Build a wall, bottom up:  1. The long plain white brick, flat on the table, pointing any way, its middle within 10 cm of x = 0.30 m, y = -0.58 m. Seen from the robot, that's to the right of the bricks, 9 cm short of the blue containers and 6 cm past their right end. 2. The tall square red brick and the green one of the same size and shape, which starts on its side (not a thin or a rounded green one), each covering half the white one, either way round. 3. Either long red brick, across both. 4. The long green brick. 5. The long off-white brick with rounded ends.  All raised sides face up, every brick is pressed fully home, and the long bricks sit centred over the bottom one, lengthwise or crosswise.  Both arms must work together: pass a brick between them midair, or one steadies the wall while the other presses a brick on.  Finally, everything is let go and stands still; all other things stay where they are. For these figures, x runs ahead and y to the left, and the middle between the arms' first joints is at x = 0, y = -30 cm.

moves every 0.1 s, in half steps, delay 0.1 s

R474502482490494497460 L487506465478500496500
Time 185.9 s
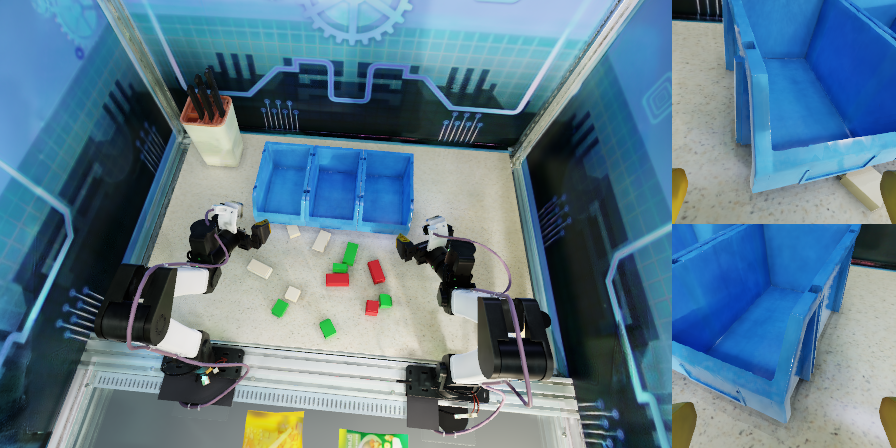C563 R557722361467533588594501535097 L443723374542536583590479463096

R447502464482488496460 L474514430457500492500
R412506433465480489476 L460506375430506484500
R390506413454476484500 L460508331412512477500
R378502414452474480500 L458514309398514474500
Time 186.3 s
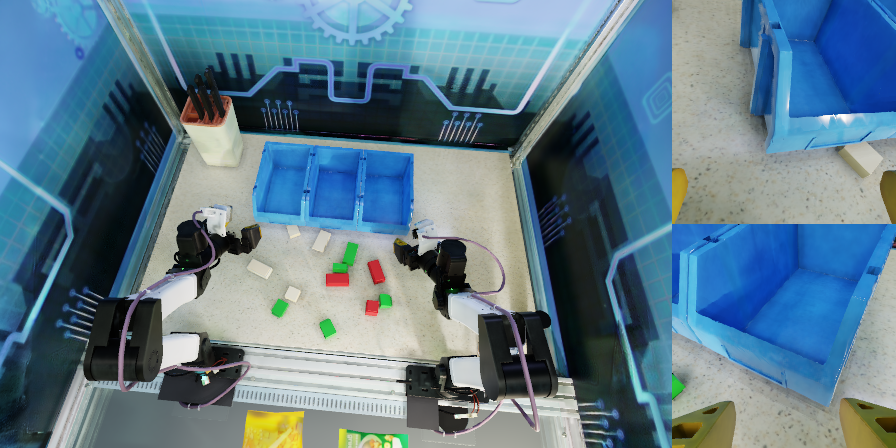C563 R544722353458544579589503545054 L434721363541550577591469472096

R377498424456474478500 L459508301391516473500
R376500434460476475500 L458496289387514467500
R375500440464476473500 L459480277384512461500
R370508453467476471500 L464470310405506464500
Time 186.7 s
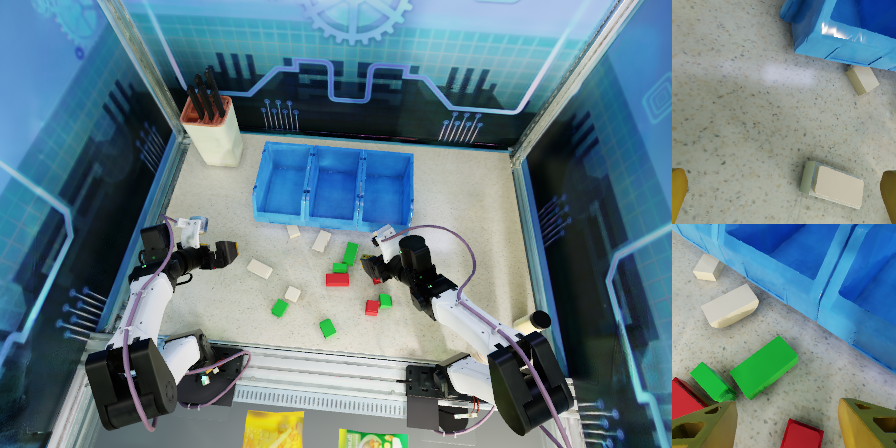C563 R519719343449561560578504563054 L421722344542574553589456491096

R368520461469476468500 L471470348423502464500
R371530467471476464500 L501472390449506468500
R371530473475474464500 L530478427472512476500
R370530479479474462500 L540482453485514483500
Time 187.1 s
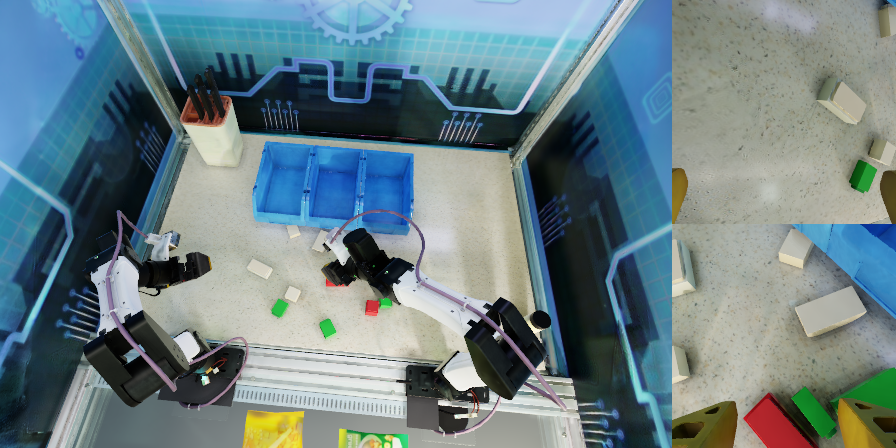C563 R494721338450576541565502576054 L414721329549581532584446509096

R372532479479472462500 L530482471491510487500
R372536483481472461500 L522482480495508490500
R376538482483470461500 L519484484495506490500
R397530490489476469500 L517486489497504492500
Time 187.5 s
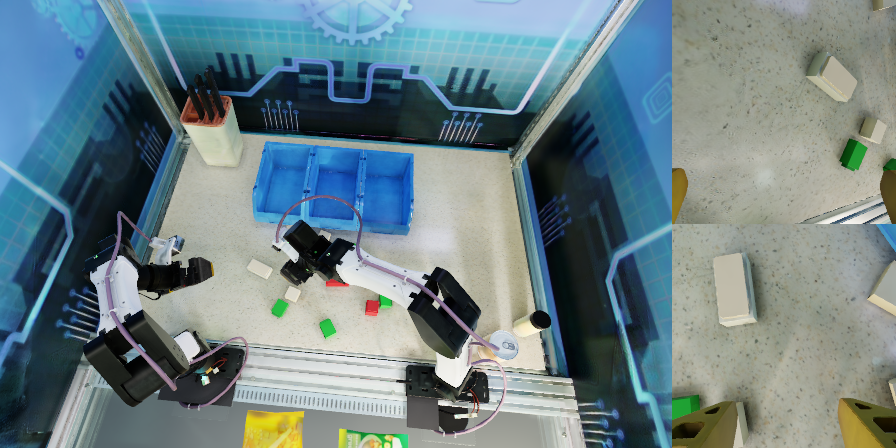C563 R467725338455585527553501585054 L415720327551581529583445507096

R419522493494480476500 L515488491497502492500
R467516491497488482500 L512492495498500494500
R497514492497494486500 L508492499
R513514489497496486500 L504496502
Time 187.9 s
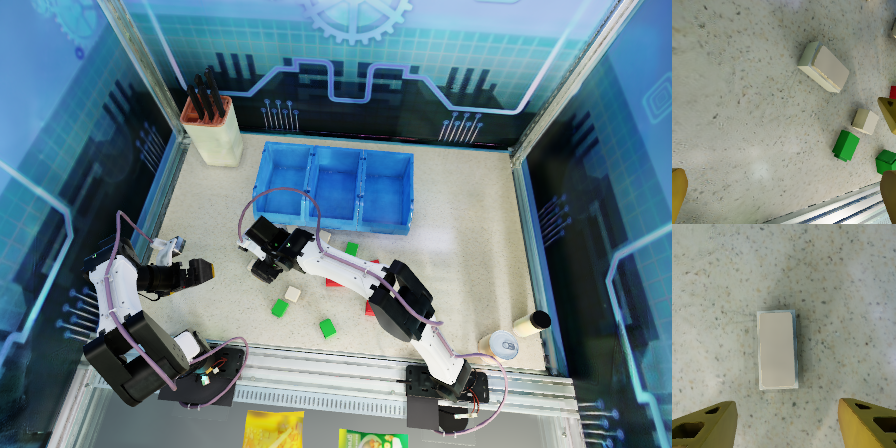C563 R455726338458588522546500589054 L417719325554580526582443507096

R511512491499496488500 L502498502
R507510493499496490500
R504508496501498492500
R502508496501498494500
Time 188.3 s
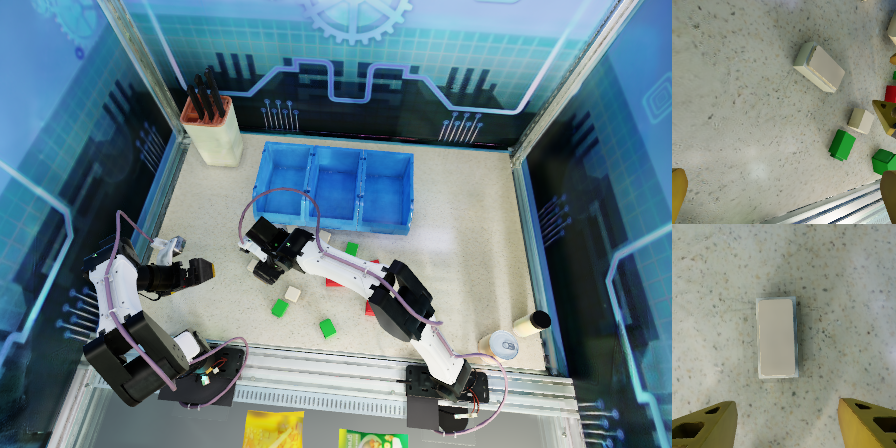C563 R457727338460589521546499589054 L417719326554579527581442507096

R500508496
R500506496
hold
hold
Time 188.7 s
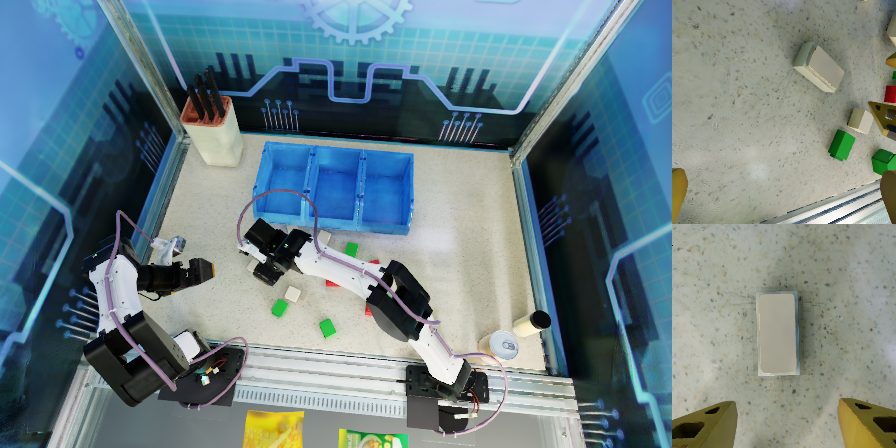C563 R457728337462590521545498589054 L417719326554579527581442507096

hold
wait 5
R474518506
R451540512
R447558514
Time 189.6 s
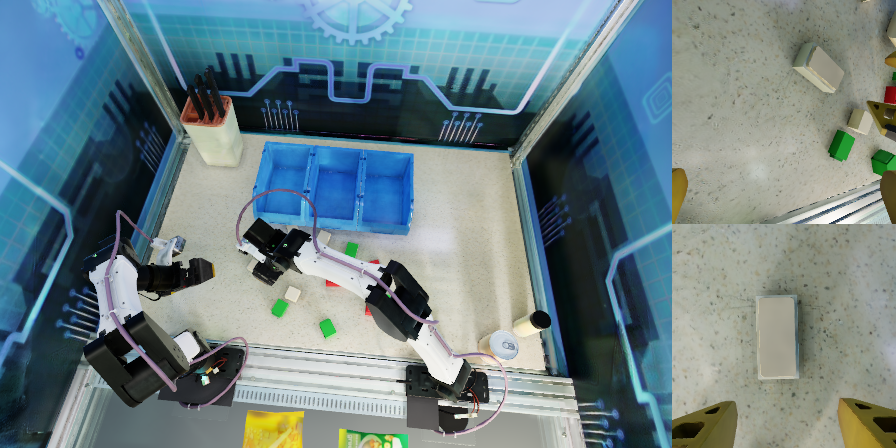C563 R453729339461589522545498589054 L417719326554580527581442507096

R458570507
R474558506
R477536512500504506500
R475522516503504508500
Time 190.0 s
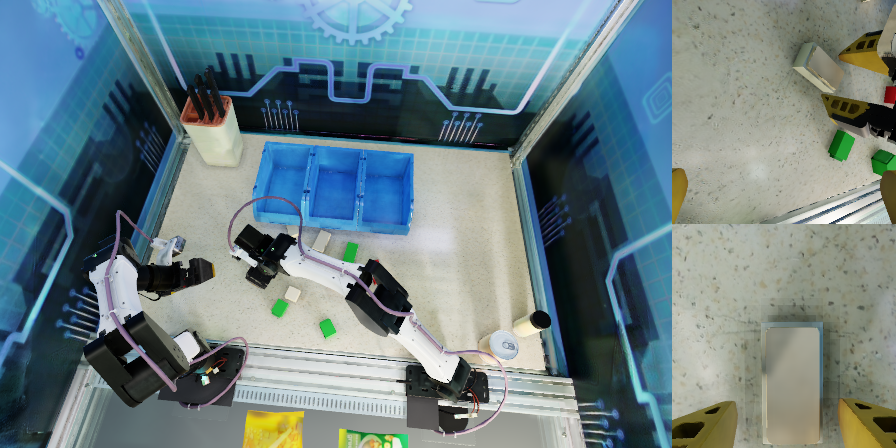C563 R450740339465592519543498590054 L417719326554580527581442507096

R473520516503504508500
R477516514503504508500
R483512509502504506500
R489504507502504506500
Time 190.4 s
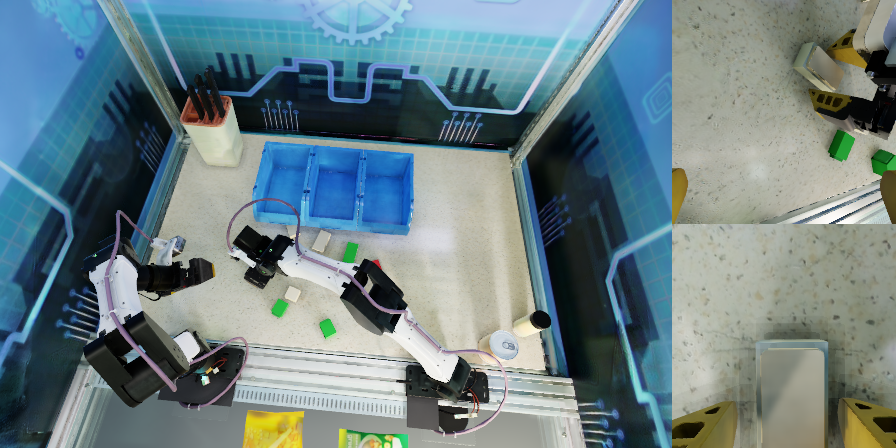C563 R448743340464591520543498590054 L417719326554580527581442507096

R489502507502504506500
R489502507500504506500
R489502507500504506500
R490502505500504506500
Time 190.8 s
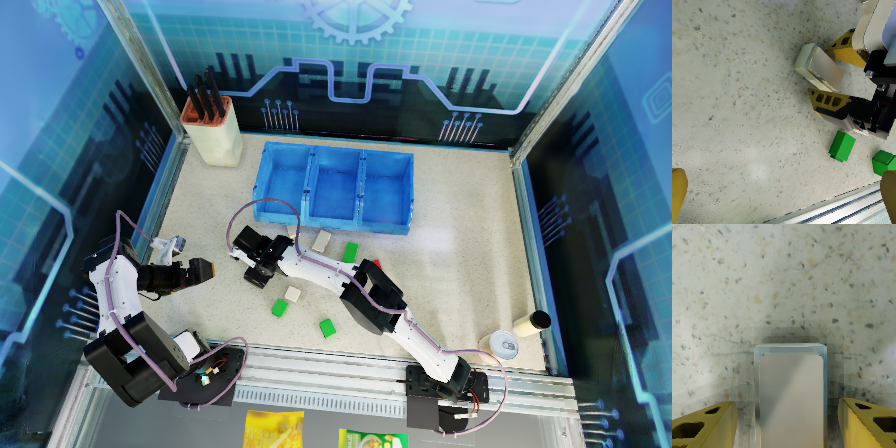C563 R447743340463591520544497590054 L417719326554580527581442507096

R494502502
R496502502
R502504500
R504506498
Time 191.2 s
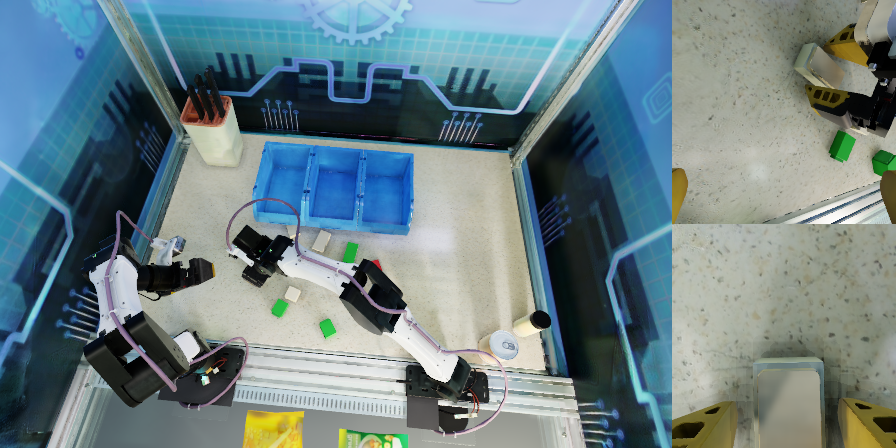C563 R446742341461590522545498589054 L417719326554580527581442507096

R504506496
R506506496
R506506496
R506506496
R504506498
hold
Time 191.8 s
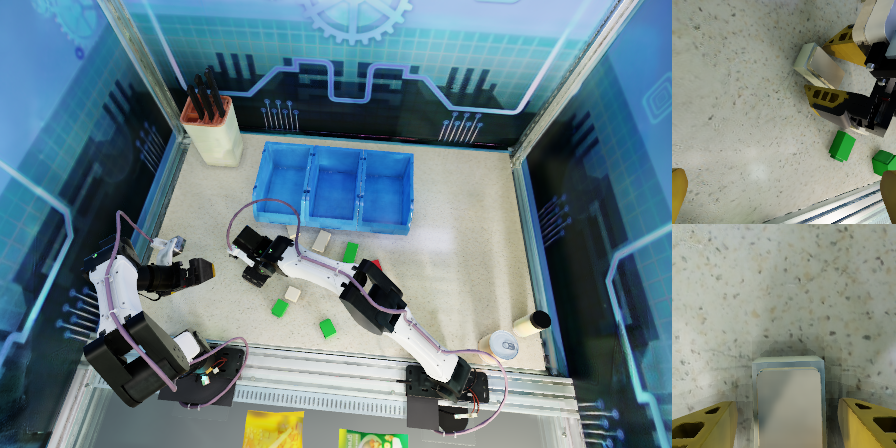C563 R446743341462590522545498589054 L417719326554580527581442507096

hold
hold
R502500498500498498460
R502500498500498498460
R502500498500498498465
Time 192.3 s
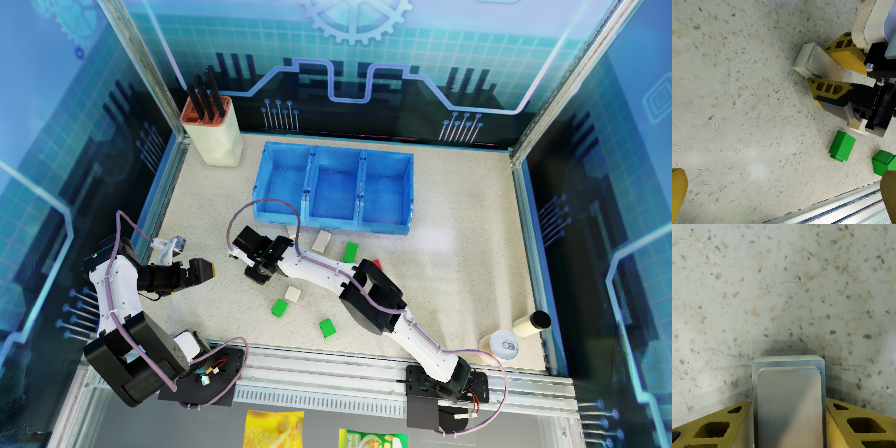C563 R446743341462590522545498589031 L417719326554580527581442507096

R502500500500498498470
R502500498500500498470
R502500498500500498470
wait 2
R502476500
R502450500
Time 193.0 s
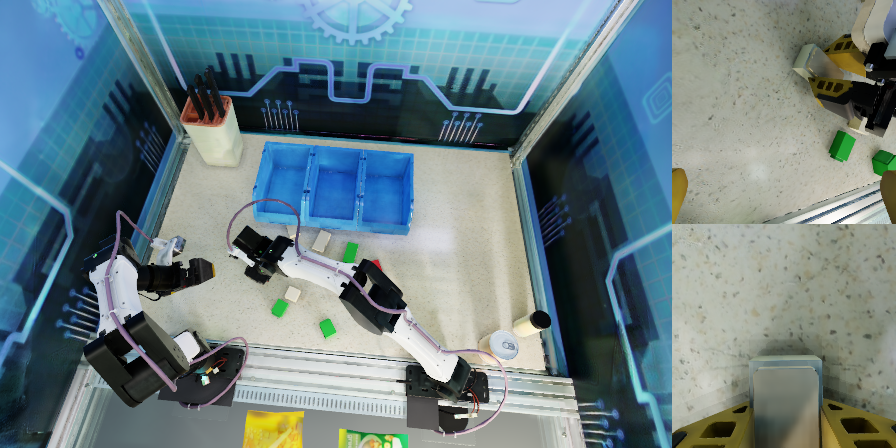C563 R446743341462590521545498589031 L417719326554580527581442507096

R538418497500512500490
R572394494502526504490
R623388484502538504490
R647370488507548509490
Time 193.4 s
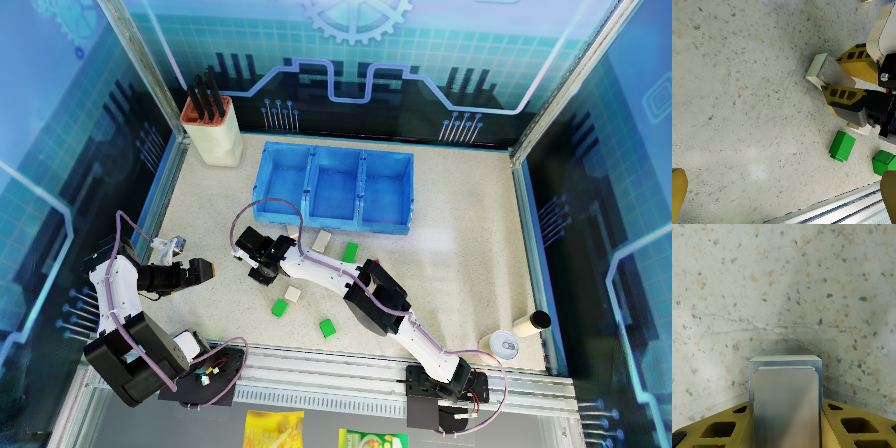C563 R456739336469593519550499586031 L417719326554580527581442507096

R654370495511552515490
R657386507513556515490
R660412513513556513490
R661428511513556511490
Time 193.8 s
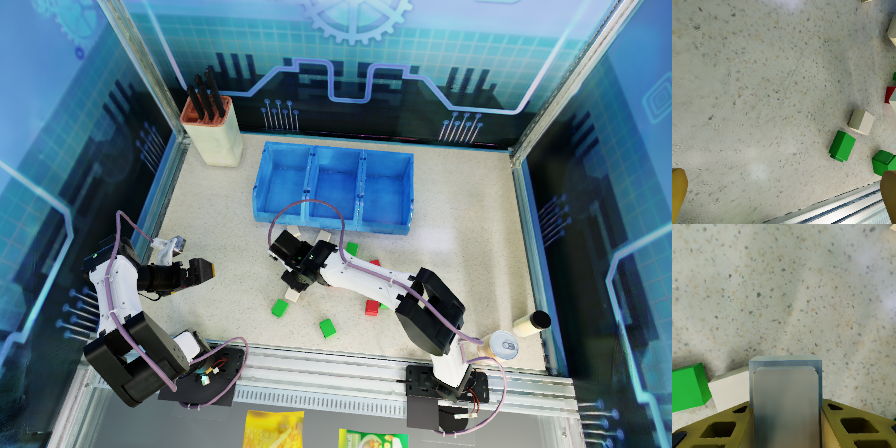C563 R483726330475593526568498573031 L417719326554580527581442507096

R664442513513554511490
R666448514513554511490
R666460520515552511490
R666470520515550509490
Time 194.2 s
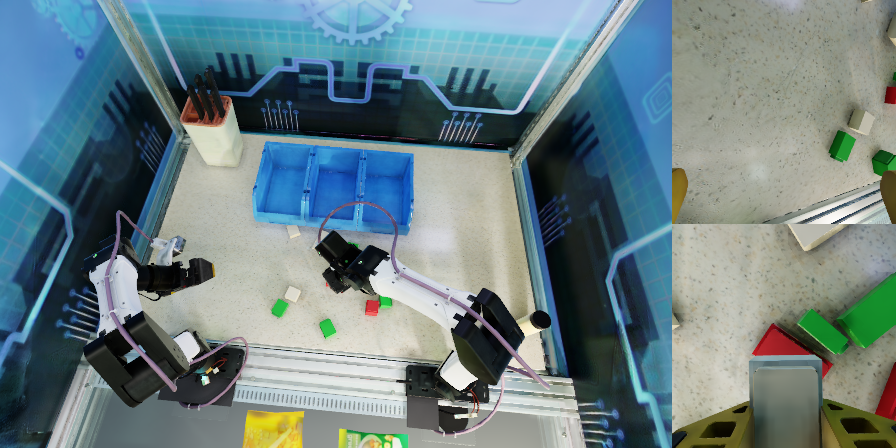C563 R510722330482593533585498553031 L417719326554580527581442507096

R665482524513548507490
R663490529515546507490
R661500533515542507490
R657510533517538507490
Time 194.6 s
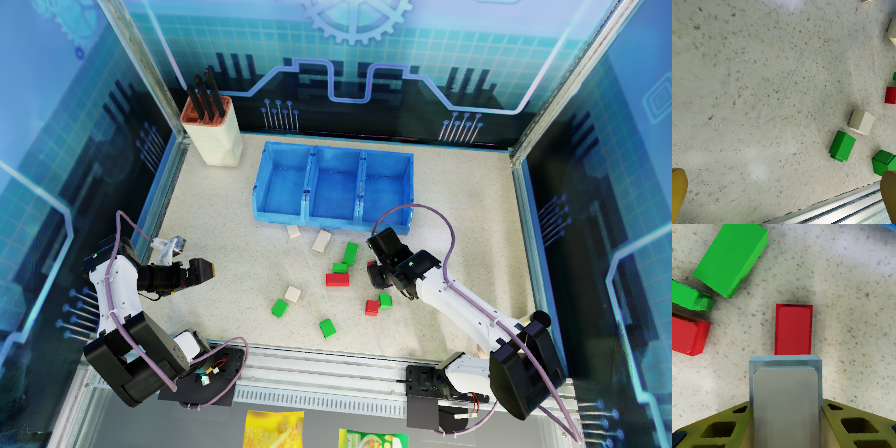C563 R539723332492593537596497527031 L417719326554580527581442507096

R650512542519534506490
R648514548521532506490
R624526548522528504490
R602542544522522502490
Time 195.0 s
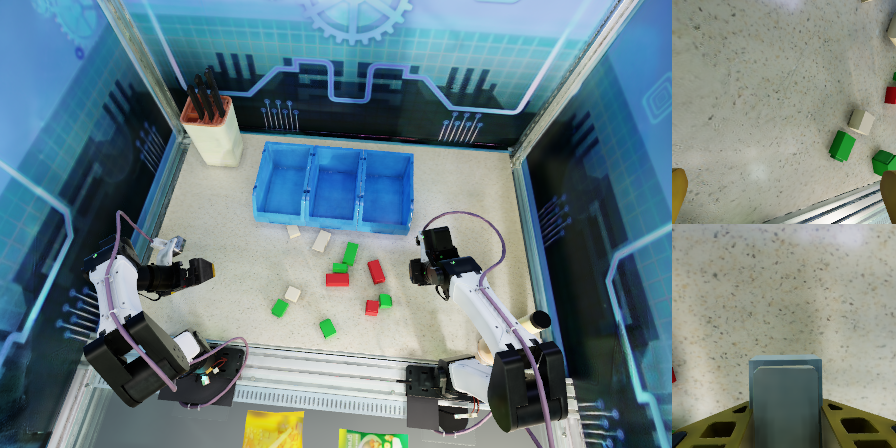C563 R566730336502592539600497501031 L417719326554580527581442507096

R555550532516510501490
R526548524514502501490
R508526523516498503490
R504514522516498503490
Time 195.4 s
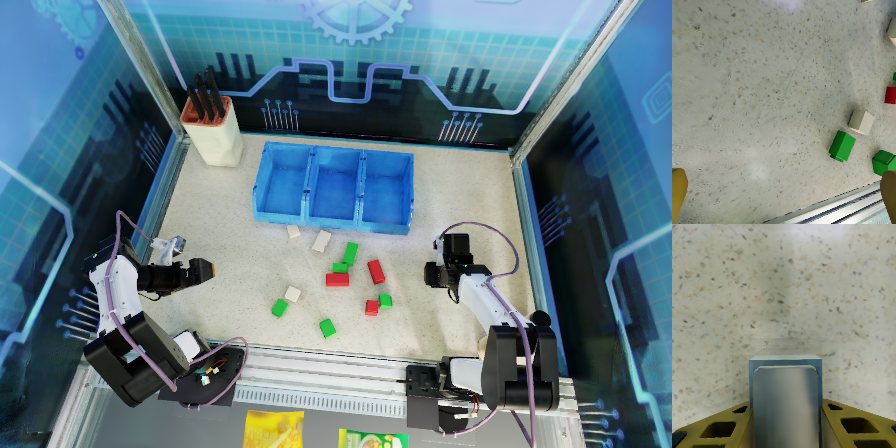C563 R572740336504593538600497496031 L417719326554580527581442507096

R504508520514500501490
R503510514510500501490
R505504512510500501490
R505500510510500501490
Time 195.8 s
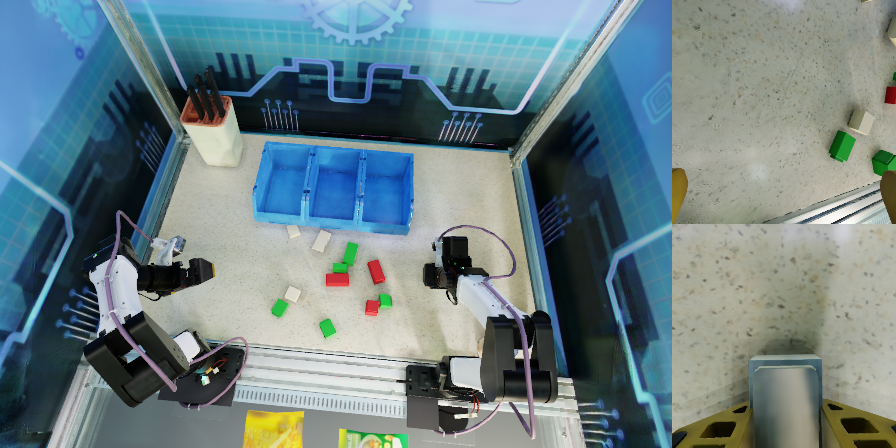C563 R572743337504592540600498496031 L417719326554580527581442507096

R504500504508500501490
R504500502506500501490
R504500502
R504498500
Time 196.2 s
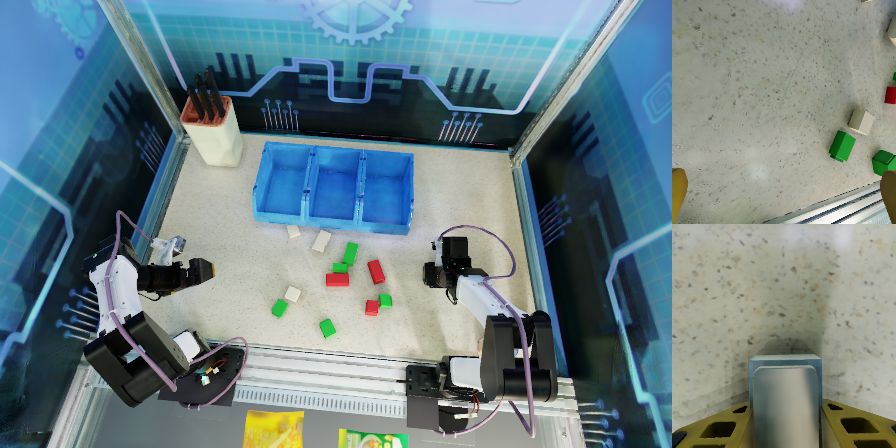C563 R572743338503591541600498496031 L417719326554580527581442507096

R504498500
R504498498
R502498496
R502498496
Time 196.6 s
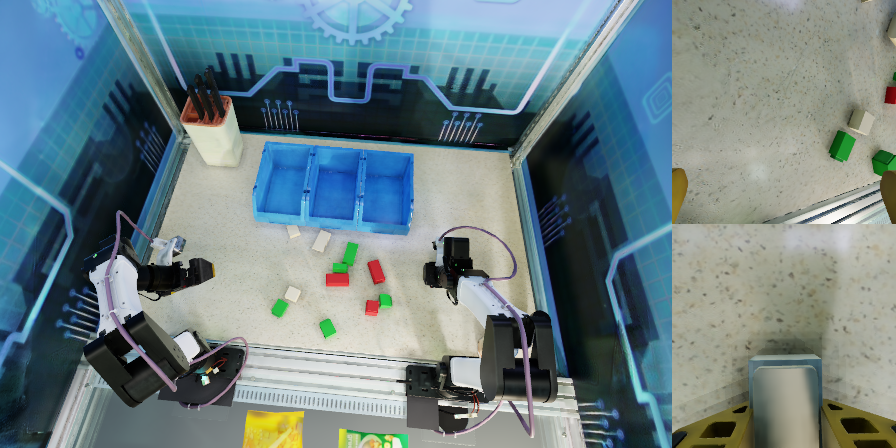C563 R572743338503590543600499497031 L417719326554580527581442507096

R502498496
R500498496
R500498496
R500498496
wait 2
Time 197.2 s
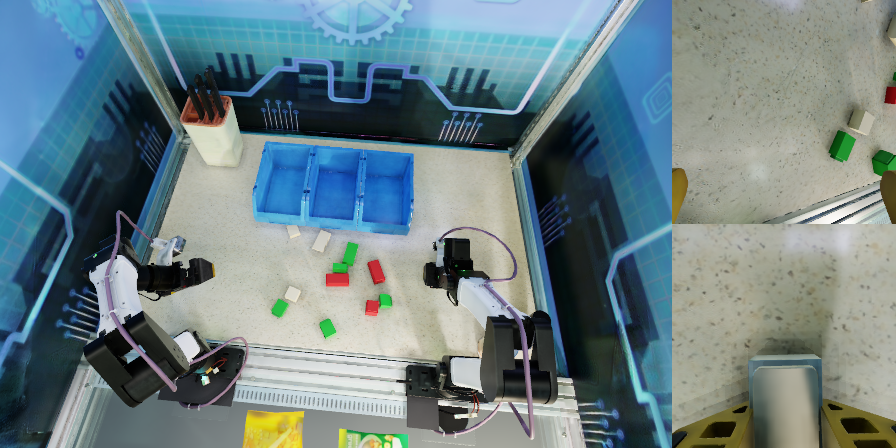C563 R573743338503590543600499497031 L417719326554580527581442507096

hold
hold
hold
R500498502500500500524
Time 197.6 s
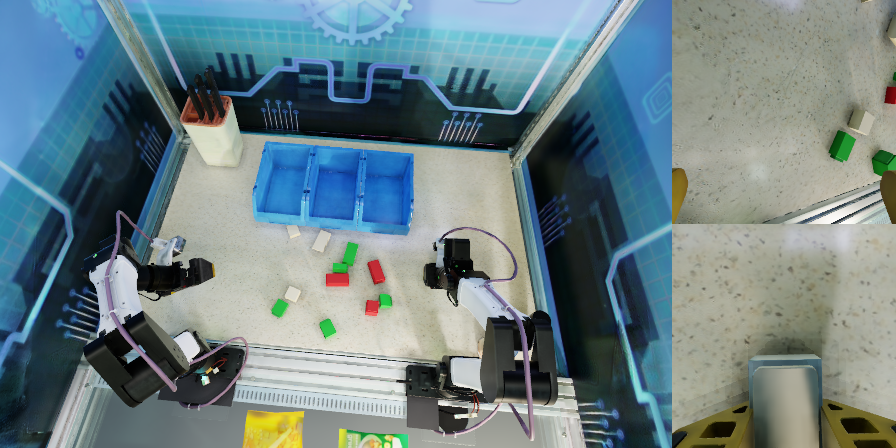C563 R573743337503590543600499497031 L417719326554580527581442507096

R500498502500500500524
R500498502500500500520
R500498506
R499496508
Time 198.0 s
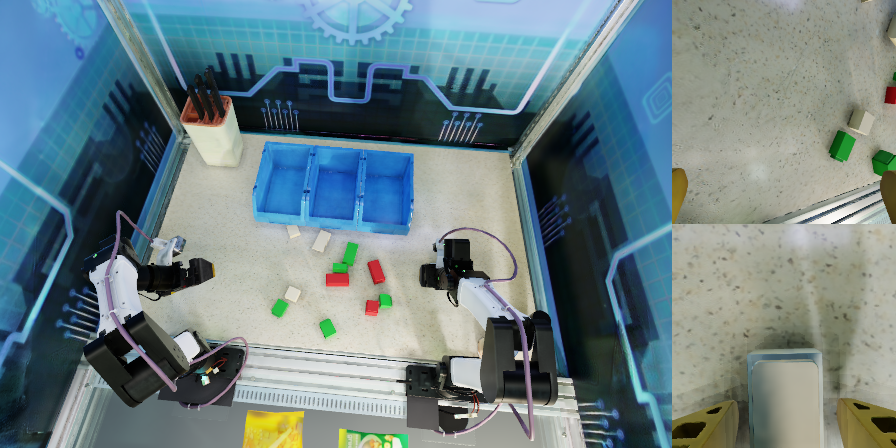C563 R572743336503591542600499497053 L417719326554580527581442507096

R499496508
R500468504
R500438500500498500500
R472422480489472493500
R447420464481446486500
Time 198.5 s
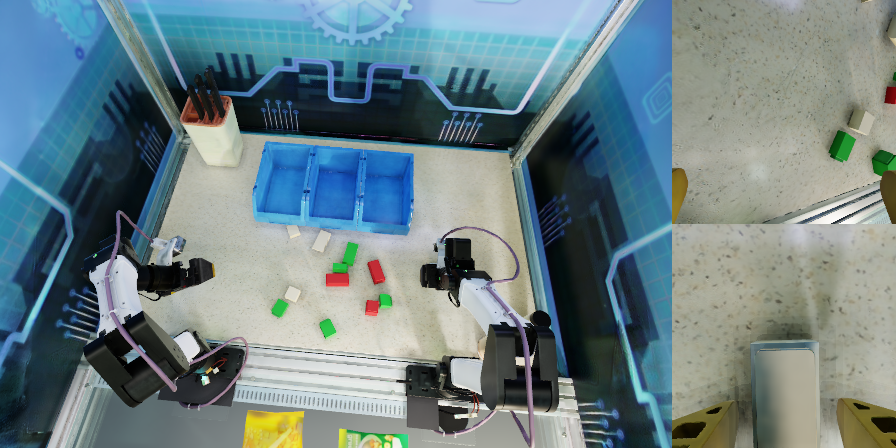C563 R572737336503591542600498498053 L417719326554580527581442507096

R421448444472424478500
R408476431466414475500
R412488431466412473500
R416486437469412470500
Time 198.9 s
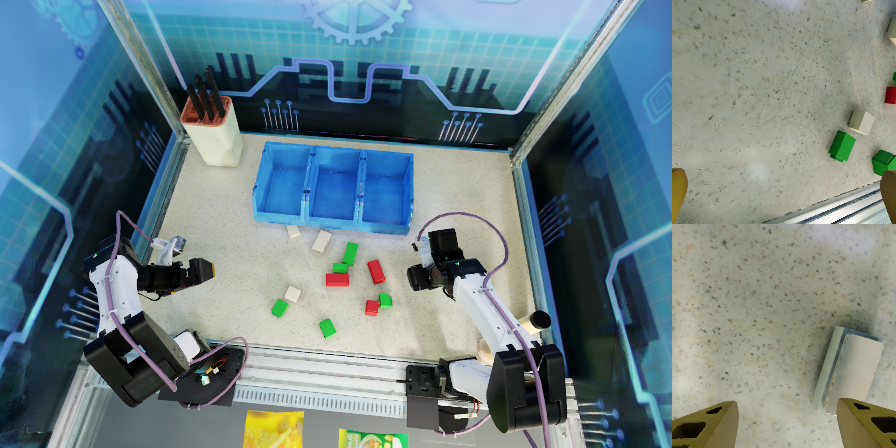C563 R557729330495595531592492539053 L417719326554580527581442507096

R419486443471412470500
R421490442469410468500
R423492442469410468500
R423490442469410468500
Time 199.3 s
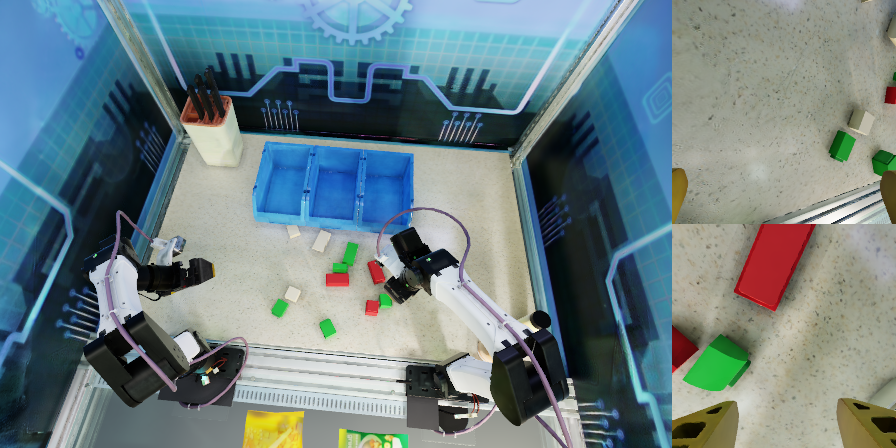C563 R540726323494598517563490577053 L417719326554580527581442507096

R423490444471412468500
R425490446473414468500
R440492459478430474500
R455496470484446477500
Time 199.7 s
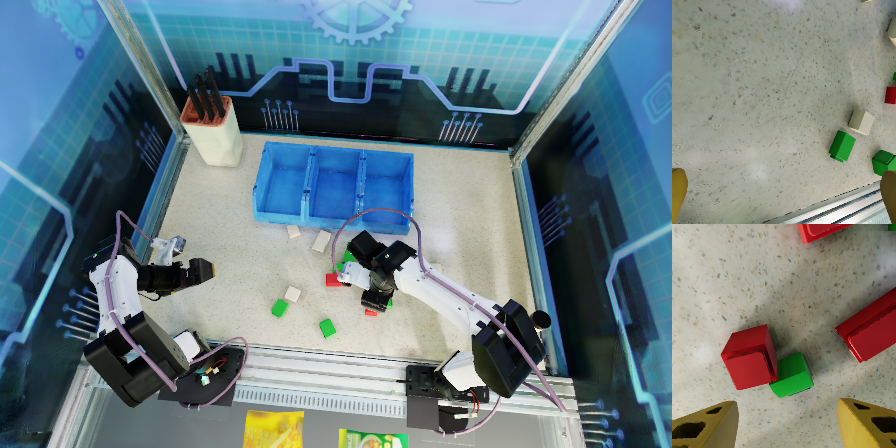C563 R524724317499600506522495597053 L417719326554580527581442507096

R484500479489468483500
R501502486491482485500
R511504489493490487500
R509504493495494488500
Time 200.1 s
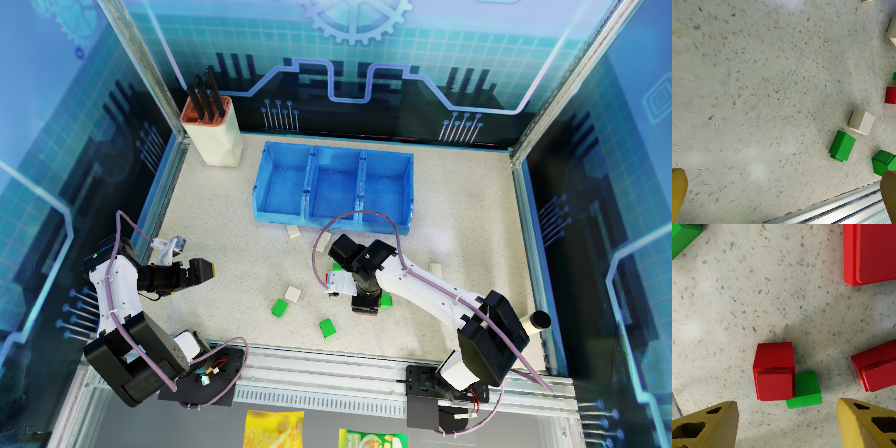C563 R520723315501600503512497599053 L417719326554580527581442507096

R507506493495494488500
R508504495495494488500
R506504496495494490500
R506502496498496494500
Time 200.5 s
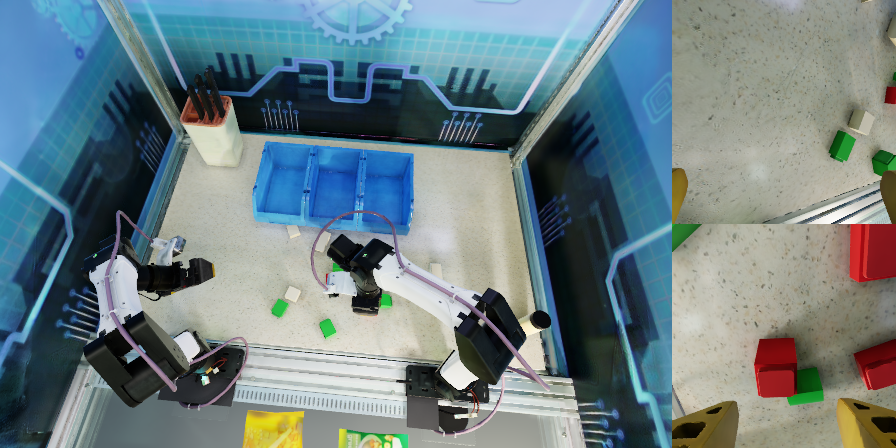C563 R521724315505600501510498600053 L417719326554580527581442507096

R504500496
hold
hold
hold
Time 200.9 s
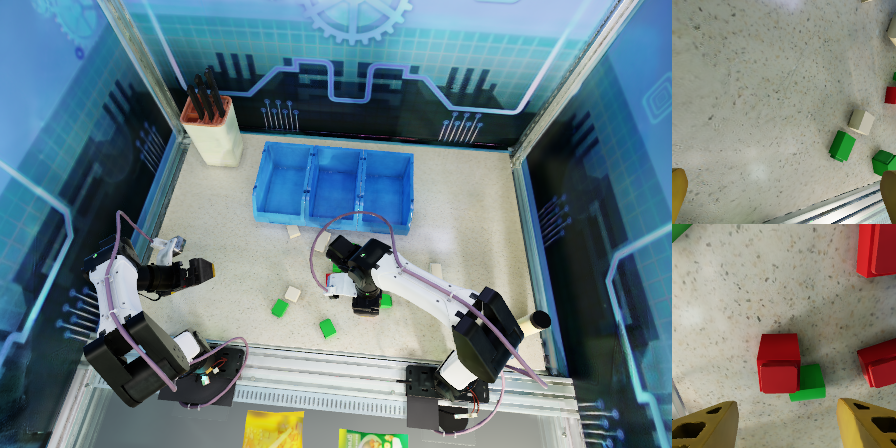C563 R521724314506600501508499600053 L417719326554580527581442507096

hold
R506524501502502504500
R512548499504502506500
R516562497504502506500
R512562501504502506500
R499546512509502509500
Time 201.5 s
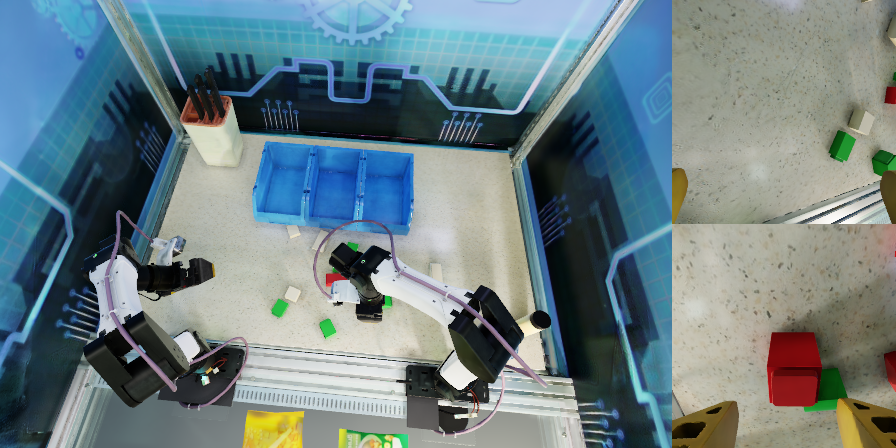C563 R525731311509600498508501600053 L417719326554580527581442507096

R493540517509502509500
R499540512507502507500
R505542508502504504500
R506536505
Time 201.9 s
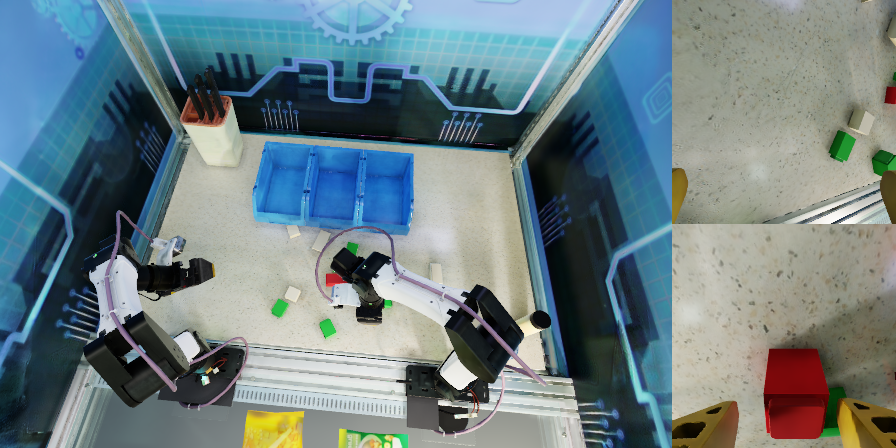C563 R524736311507600500507500600053 L417719326554580527581442507096

R505526508
R503518508
R503516508
R504516506
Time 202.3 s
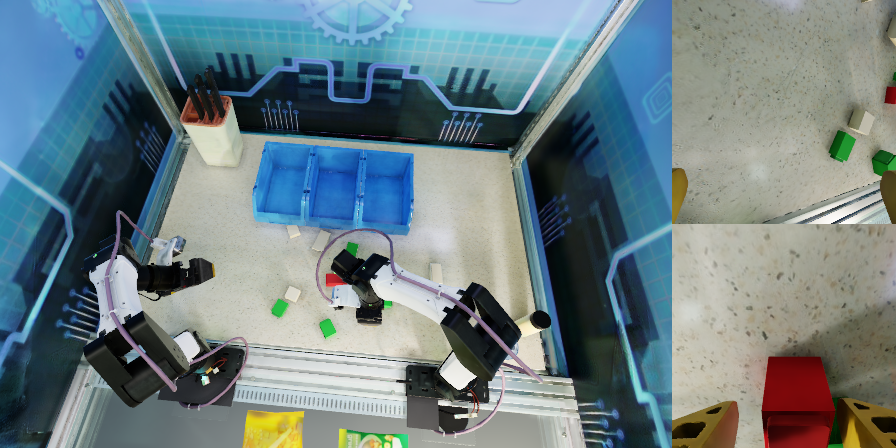C563 R524737312507600500507500600053 L417719326554580527581442507096

R504516506
R504512504
R500506504
R498504502
